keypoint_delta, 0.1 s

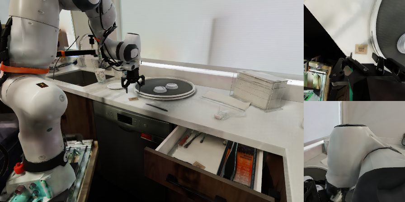R -118 374 1026, -6 99 14, 94 0 35, 78. Camera 432, 0 39 92, 100 0 0

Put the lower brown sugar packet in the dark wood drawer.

R499524503501500506504500498
